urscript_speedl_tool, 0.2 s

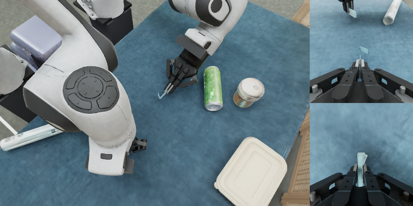R -83 550 134, 0 100 0, -100 0 9, 9. L 49 560 337, -56 62 -56, -71 -1 70, 2. Camera 599, 0 89 45, 100 0 0

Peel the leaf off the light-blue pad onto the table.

speedl(in_tool([0.000, 0.003, 0.028, 0.00, 0.00, 0.00]), a=5) # right
rq_move(255) # right
speedl(in_tool([-0.024, 0.002, 0.016, 0.00, 0.00, 0.00]), a=5) # left
rq_move(255) # left
